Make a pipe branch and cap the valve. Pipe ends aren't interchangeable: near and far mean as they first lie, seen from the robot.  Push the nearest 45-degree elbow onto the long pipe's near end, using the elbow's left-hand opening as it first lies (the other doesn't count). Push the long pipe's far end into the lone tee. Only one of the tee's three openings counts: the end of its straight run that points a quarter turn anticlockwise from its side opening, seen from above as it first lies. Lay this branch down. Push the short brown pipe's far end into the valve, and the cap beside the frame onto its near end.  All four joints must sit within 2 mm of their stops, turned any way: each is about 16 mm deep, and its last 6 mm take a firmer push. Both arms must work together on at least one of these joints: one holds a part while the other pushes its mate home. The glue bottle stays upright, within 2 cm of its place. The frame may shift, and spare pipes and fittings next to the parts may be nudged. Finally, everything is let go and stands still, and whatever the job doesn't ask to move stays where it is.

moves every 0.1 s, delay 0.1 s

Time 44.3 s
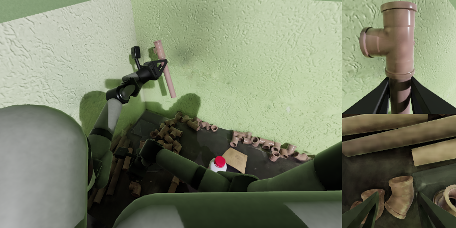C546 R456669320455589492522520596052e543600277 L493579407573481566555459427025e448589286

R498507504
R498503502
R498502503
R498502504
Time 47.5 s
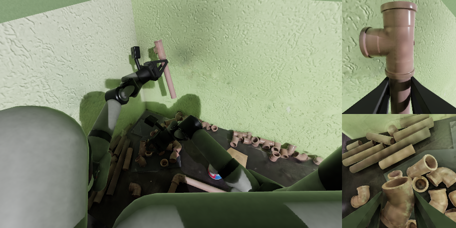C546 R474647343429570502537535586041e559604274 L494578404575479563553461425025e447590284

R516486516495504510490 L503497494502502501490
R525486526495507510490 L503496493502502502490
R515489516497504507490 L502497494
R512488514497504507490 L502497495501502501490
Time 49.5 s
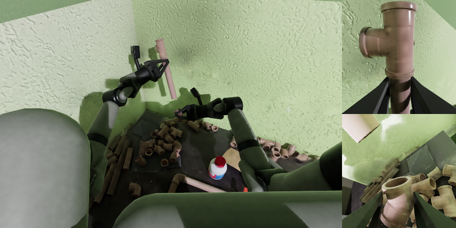C546 R505630376409538519541568561041e561600283 L495575398578477557549466420025e444591282

R496483504 L502499497
R496484504 L502499497
R497483504 L501498499
R497483505 L501499499
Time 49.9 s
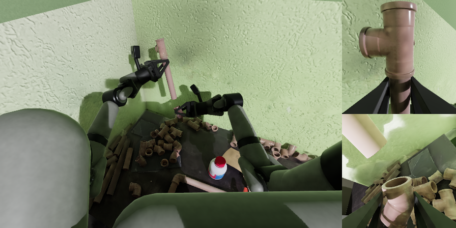C546 R504627377409538519541568561041e560599284 L495574398579477557548467419025e444591281

R498486503
R497488502
R498491501
R498491501
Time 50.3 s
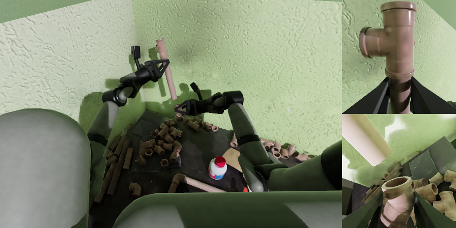C546 R504625377409538519541568561041e560598285 L496574398579477557548467419025e444591281

R498491501
R498491501
R498492502
R498494501
R499497500
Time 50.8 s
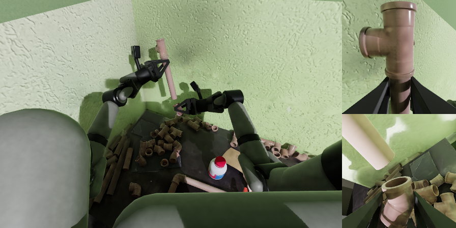C546 R504624378409537519540568562041e560598285 L496574398579477557548467419025e444591281

hold
hold
hold
R499491502500501502490
R499483505500501503490
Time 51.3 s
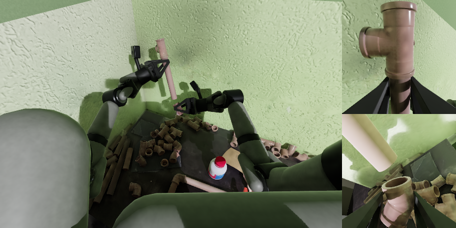C546 R504623378408535519539569561041e560597286 L496574398579477556548467419025e444591281

R498484505
R497488504
R498492502
R499492502
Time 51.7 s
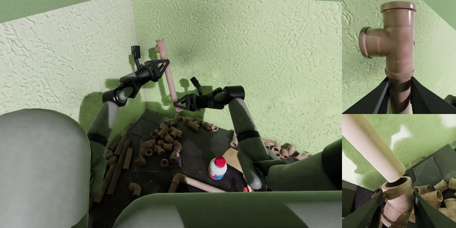C546 R503619379408534519538569561041e559597287 L496574398579477556548467419025e444591281

R498497504501502498490
R496501507502503497490
R495504507502503497490
R495504506502503497490
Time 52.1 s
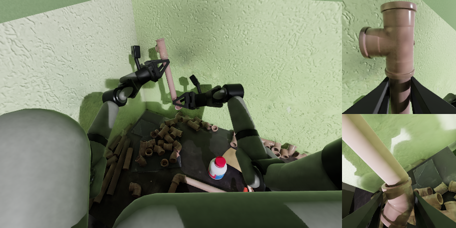C546 R502617381409534522540568561041e558596287 L496574398579477556548467419025e444591281

R497503504502502498490
R498501504506503499490
R498499504510505500490
R498501503512506501490
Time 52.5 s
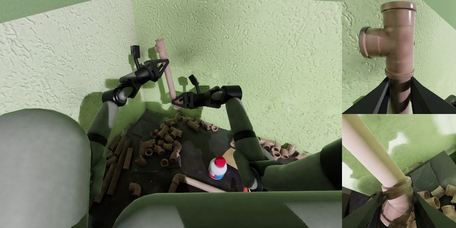C546 R501618382410533528543564564041e556598285 L495574398579477557549468419025e444591281

R498500503512505502490
R498501503511505502490
R498501503511505501490
R498500503512505501490
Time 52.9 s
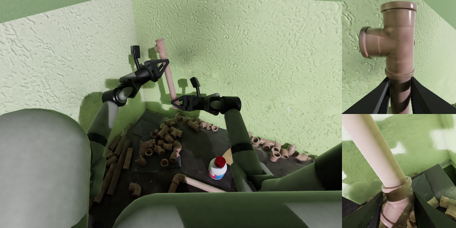C546 R500618383410525536544556570041e554603279 L495574398579477557549467419025e444591281

R498500503512505502490
R498498503511505502490
R498497502510505503490
R498498501509505503490
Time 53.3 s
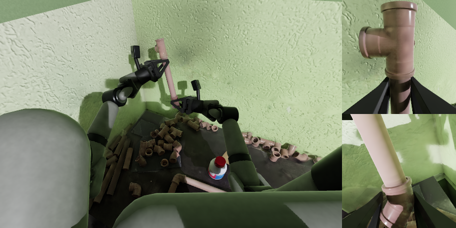C546 R500618384412515545546546576041e552606274 L495574398579477557549467419025e444591281

R498498501509504503490
R498500500505502502490
hold
L499498501
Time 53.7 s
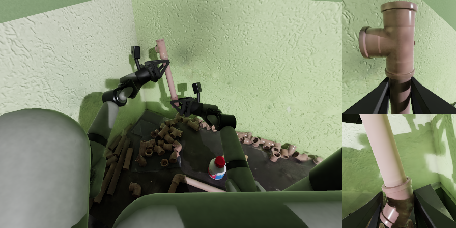C546 R500617384413508549548541578041e550607271 L496575397579477556548467419025e444591281

L499498501
L499499501
L499499501
R499498500 L499498501
L499498501
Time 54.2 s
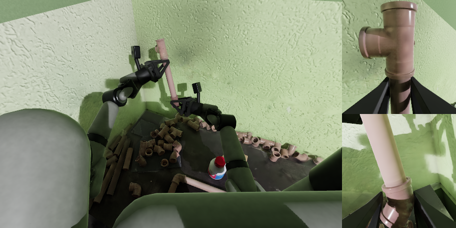C546 R500617384413507549548541578041e550607271 L496575397579477556548467419025e444591281

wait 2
R498492501
R496486503
R496483503
R495480504
R496482504
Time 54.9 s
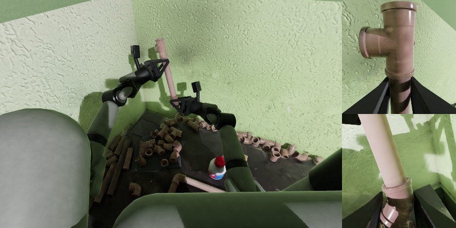C546 R500616385414509550549542576041e549607271 L495574398579476556548468419025e444591281

R496485503
R496486502 L501502499
R497487501 L501502499
R497487501 L501502499
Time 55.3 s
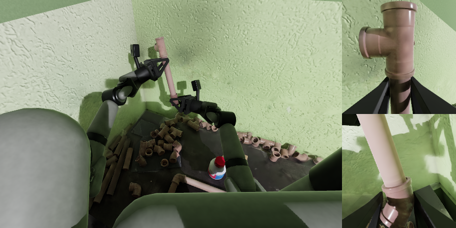C546 R499615385414509550549542576041e549607272 L495573398579476556548468419025e444590282

R497489501
R498492500
R499495500
R500498499
R501501498
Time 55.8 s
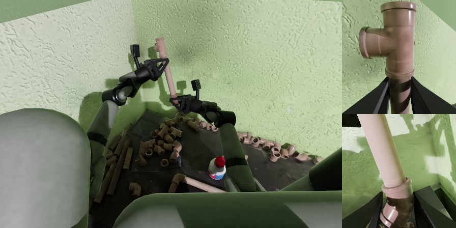C546 R499615385414509550549541577041e549607272 L495573398579476557549468419025e444591281

R502503498
R502504497
R502503498
R502503498
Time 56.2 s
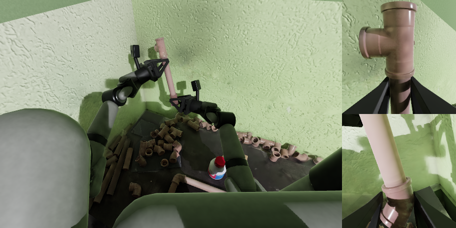C546 R499615385414508550549540578041e550607272 L495574398579476557549468419025e444591281

R502502498
R502502498
R502502498
R502502498
R502502499
hold
L500498500
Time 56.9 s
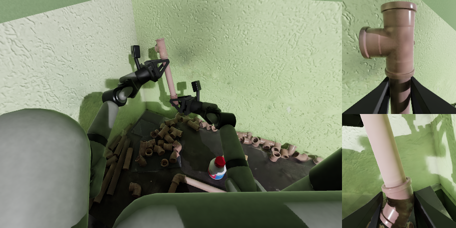C546 R499616385413507550548541578041e550607271 L495574398579477556548467419025e444591281

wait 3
L499498501
L499498501501500500521
L500498500501500501521
L499497500501500501519
L496494502
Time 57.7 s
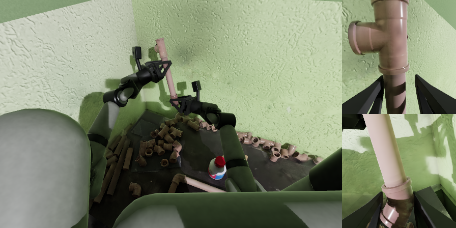C546 R499616385413507550548541578041e550607271 L497575397580477556548467418043e444591281

L497494502
L497494502
L497496501
R502501499 L487500493500500500495
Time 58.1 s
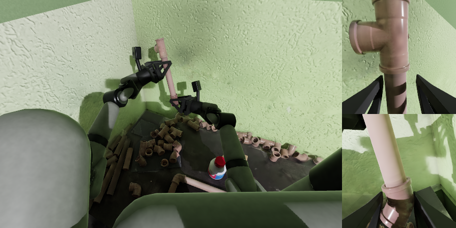C546 R499616385413507550548541578041e550607271 L496575397580477556548467419045e443591281

R503501498500499499490 L476505484500500500495
R504501498 L468510479
R503500499 L481513486
R515503493501496496490 L489515490496499502500
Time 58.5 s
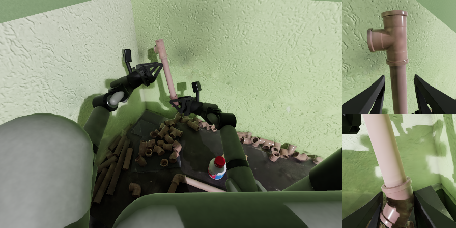C546 R500616384413507548547541578041e552607271 L486578392579478557549468419040e439592275

R527506486502491493490 L490513490495497504500
R531506489502492493490 L489512491495496504500
R530506489502492493490 L489516493494496504500
R529505485503489493490 L491517493494497505500
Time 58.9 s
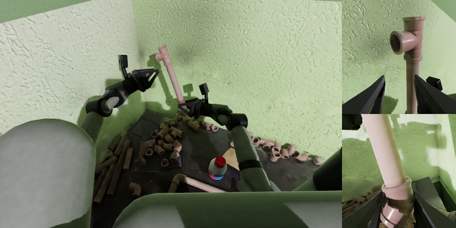C546 R510620379409514538540535584041e561607270 L484582388578485560553466423040e436593270

R532506485503489492490 L490515493495496505500
R536507487503490491490 L489516493494496505500
R533507485503489492490 L491517492494496505500
R533508485503489492490 L491516493494496505500
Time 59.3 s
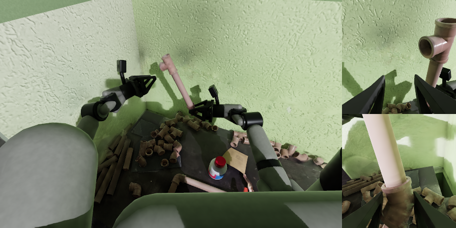C546 R521622373405521525530528591041e571605270 L480587386576494564559465427040e433593266

R534508485502490492490 L491516493494496505500
R535507485502490492490 L490516492494496505500
R535507486503490493490 L490516492494496505500
R535507486503490493490 L491516492494496505500
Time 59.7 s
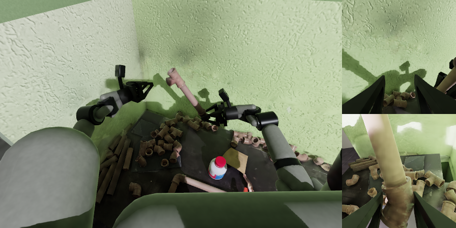C546 R536626366405531509517522596041e582600270 L476594383572505569566464434040e430593262

R534507485502489492490e534477502 L491516492494496505500
R534506486503489492490e536473504 L491515492494496505500
R537507486503490491490 L491516492494496505500
R535507484502490492490 L491516492494496505500
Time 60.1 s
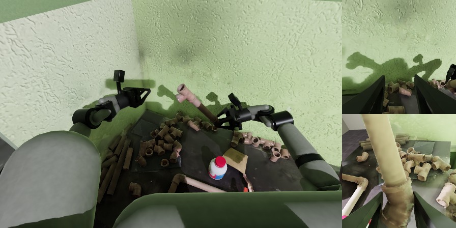C546 R549630359409541496503517598040e593593271 L473600381568516572572464440040e428593259

R532508484502489492490e521477504 L491516492494496505500
R534508485503490491490e523473505 L491515492494496505500
R536505484503490491490 L491515492494496505500
R534504483502490492490 L492515492495496505500
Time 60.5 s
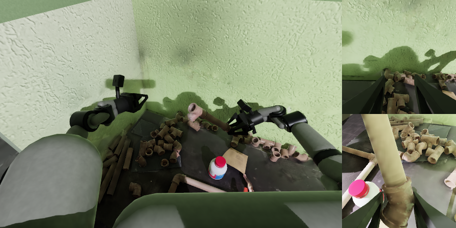C546 R560634353414549485491515599040e599586272 L470605378563525574577465446040e427592256

R531506482502489492490 L492515491494496505500
R532507481502489491490e518466508 L491516490494496506500
R531505482502490492490 L491514492495496505500
R533501485504491492490 L492515492494496505500
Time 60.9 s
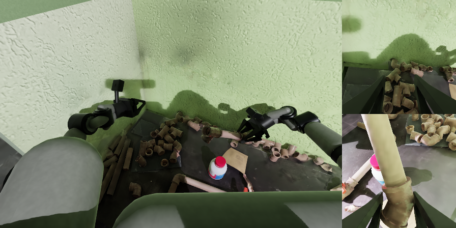C546 R572638343425559471475514596040e605577274 L466612375556535575582467453040e426592254

R532502482504490492490 L491516491494496506500
R528504479502490493490e508473505 L492513491495496505500
R528504478502490492490e508477503 L492514491494496505500
R529501480503490492490 L492516490494496505500
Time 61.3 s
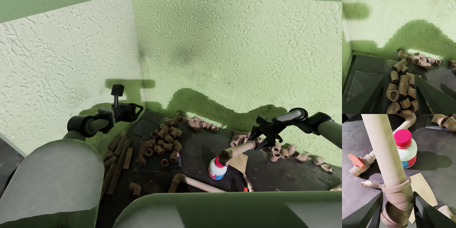C546 R582641335434566464463514592040e609569275 L463617372550544575586470460040e425592252

R527501483504491492490 L493514491495496505500
R525504478503490492490 L492514491494496505500
R525506472502488492490e508480496 L492515491494496506500
R523508471501490492490e506479498 L493513491495497505500
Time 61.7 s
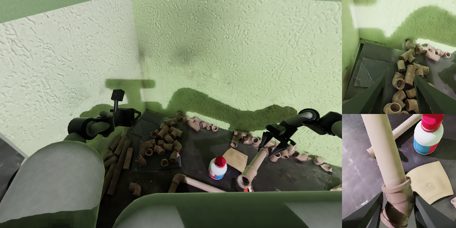C546 R593642325450575457448514584040e612563273 L459623369541554574591474468040e425592251

R524505474503491492490 L494514490494497505500
R527499479505490492490 L493516489493496506500
R523500477503490492490 L494513491495496505500
R521505471502490492490 L496514490495497504500
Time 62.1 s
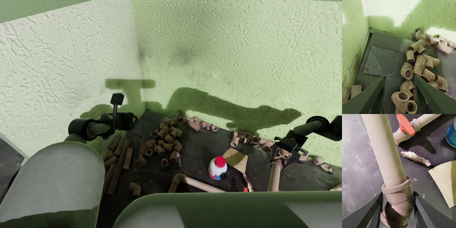C546 R602644316463581454440517578040e615557271 L456628367534561572594478474040e425592250

R521505469503489493490e506478491 L495516489494496505500
R522505469502490493490e505479492 L495515490494496505500e509508497
R523503473502490492490 L495514490494497505500e511510497
R523500478504489492490 L496514490494496504500
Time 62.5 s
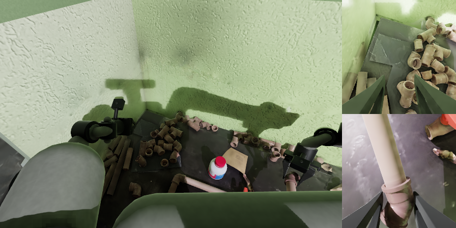C546 R611648303482586452429523567040e618550266 L454635362526570567597484480040e427594250

R521503473502490493490 L494512492495496505500
R521505467501490493490 L494512492495496505500
R521506465502489493490 L494514491495496505500e514511498
R520504469502490493490 L495514491495496504500e518514497
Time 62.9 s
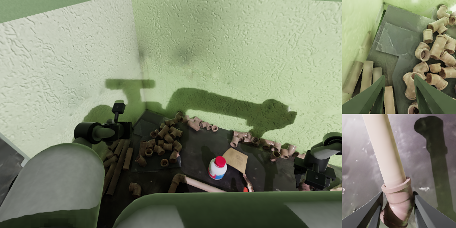C546 R619649294499589454421527555040e620543262 L450640359516576563599491486040e430597249

R522504469501491492490 L497515490495496503500
R523505468502490492490 L495514491494496504500
R521505468502490493490 L493512492495496505500e516510500
R520505468501491493490 L495515491494496505500e521513501
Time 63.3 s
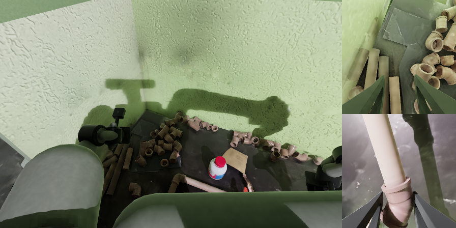C546 R626651284513590458418534545040e621537258 L448645356508581559600496491040e434600249

R519505472501491493490 L498515491493496503500
R516505476501492495490 L498513493494497503500
R510509484501496497490 L498515496490498503500
R505511491 L500514499488499501500e515503520
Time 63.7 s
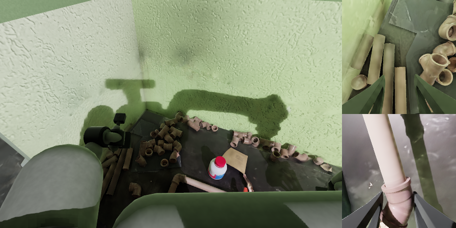C546 R633653275526589462416540536040e621534255 L446652352501587550600501496040e440604250

R501512494500499500490 L500509503490500501500e516502521
R499508496 L504503503495500499500
R499507497 L502503502495500500500
R500507499 L504506500494500499500
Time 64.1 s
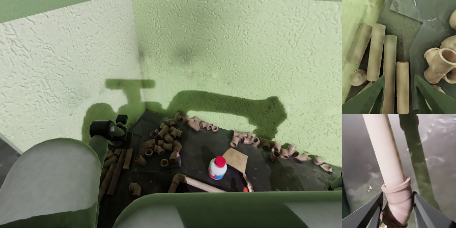C546 R634657273527589462415541535040e621536255 L445656352500593538600502497040e444604258

R500509498 L503507501494500500500
R499509498 L503505502494500500500
R499508500 L503505501494500500500
R500507501 L502504502494500500500
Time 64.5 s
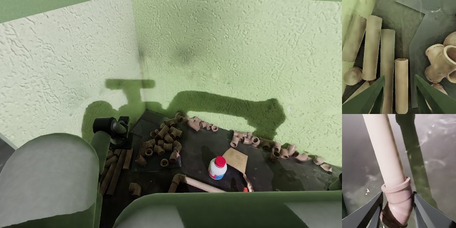C546 R634660272527588462415541534040e621538256 L445659352500595530600501497040e445603262

R500505501 L502502501496501500500
R500502500 L503499502e506500503
L503499500e506502500
L505498501
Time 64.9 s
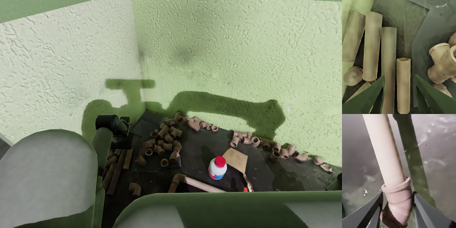C546 R634661272527588462415541534040e621539256 L445660353499597526600502496040e445602265

L503500499
L503500499
hold
hold
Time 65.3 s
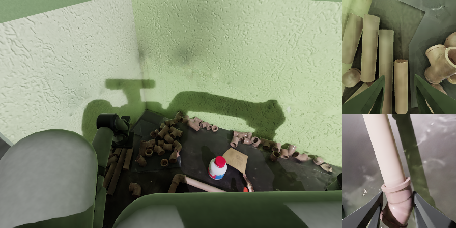C546 R634661272527589462415540535040e621540256 L446660353500597526600501496040e446602265

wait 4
R501503501 L502503498496500500500
R501507501500500499490 L503507497492500500500
R499509501 L504507499490500501500
R497509501500500500490 L505503503491500501500
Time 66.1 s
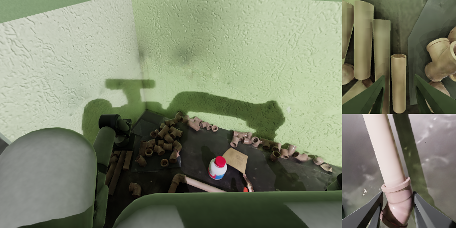C546 R635663273527589463416541535040e621541256 L447664350500598517600500497040e447602267

R499509501 L504505505495500500500
R500509501 L502509505497500501500
R499509500 L500512503
R498508499 L502510503499500500500
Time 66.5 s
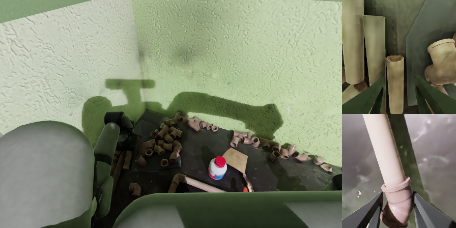C546 R635667273528589463416541535040e621545257 L448669350499600508600501497040e449599274

R498507499 L500506504
R499503499 L499501505
R498502500 L500501504500501500500
R498503501 L500503504
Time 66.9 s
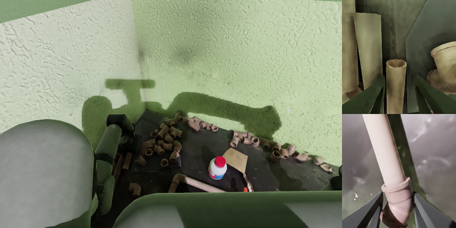C546 R635669273528588463416541535040e621547257 L448672350500600507600500497040e449599275

R498505500 L500504504
R498505500 L499504504500500500500
R498504500 L500503503
R498502500500499500516 L500500504500500500460
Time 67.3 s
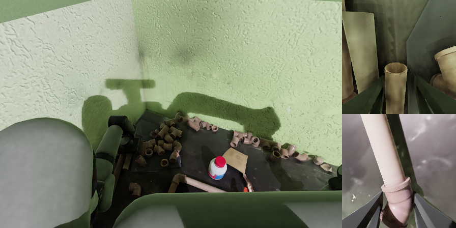C546 R635671273528588463416542535040e620549257 L448675350500600506600500497040e449598276

R498500500500499500516 L501497504501500500460
R498500500500500500514 L499497504501500501476
R498499499 L498497503501500501476
R497499499 L499497503501500501476
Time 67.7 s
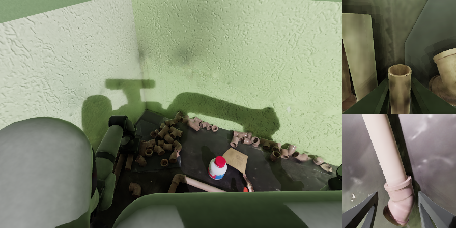C546 R635671273529588463416542535054e620549257 L449675350501600505600500497025e450598277

L499497502
L499498502
L499498502
L499498501
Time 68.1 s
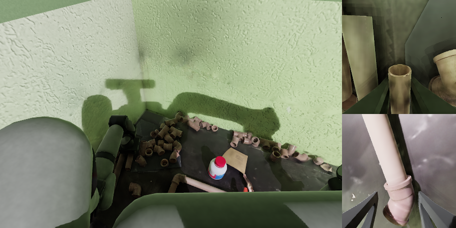C546 R635671273529588463416542535054e621548257 L448675351500600506600500497025e450598277

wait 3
R500481500 L502485500
R500463500 L504470500
R506461502 L504465502509500499490
R511470504 L503469502516500498490
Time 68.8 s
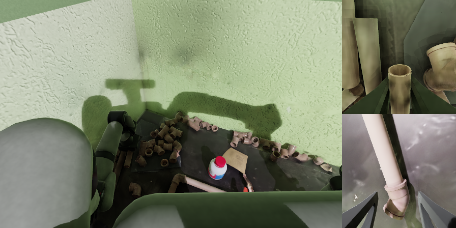C546 R633663273527589463415541535054e621542256 L450664354499599513600501497025e450600273

R506480502 L501478492516500498490
R500483499 L496480490516500499490
R500484499 L498476494517501499490
R500483500500501500500 L500476496517501499490
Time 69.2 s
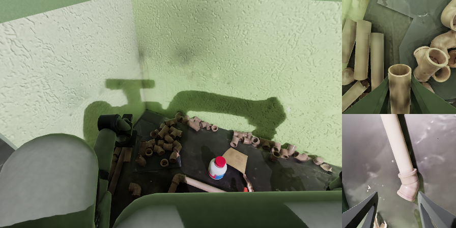C546 R634657273528589463416541535054e621536255 L450655353501594535600500497025e449605261

R489487502499506502500 L503483495514503497490
R479491504498510504500 L508488493511506496490
R470496507497513506500 L510493492508508495490e490498476
R464499509497514507500 L512495493506509495490e489496480
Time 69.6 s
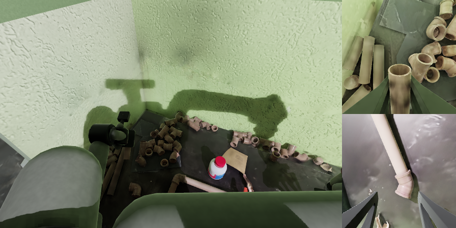C546 R626653274519589457420539546054e621534255 L453646352509584554599496490025e446607248

R473500508499510505500 L507498494503506497490
R477499509499510504500 L507497494504506497490
R471499509498514505500 L511494495505508495490
R476500508499511505500 L509497494503507496490
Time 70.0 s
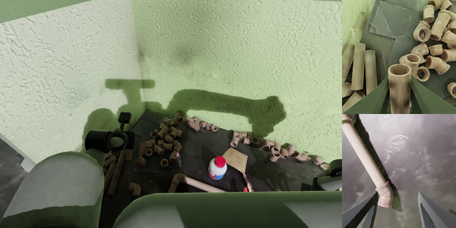C546 R615654276505588453425535557054e621536256 L455645351516580558598493482025e443606243

R476500507499510505500 L508497494503506497490
R471499507498514505500 L512494495505508496490
R475499507498510504500 L510497495504507496490e486490490
R475500507498510504500 L509498494503507496490e485489490
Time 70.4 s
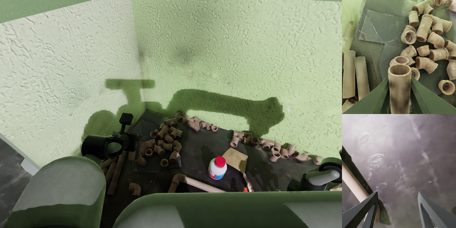C546 R603654278490587451435531569054e620538257 L460643350527574562595489471025e439604238

R468500509498514506500 L509496494505508496490
R473499507499510505500 L507498494503506497490
R474499506499510505500 L510498493503507496490
R469500508498514506500 L513494494505509495490
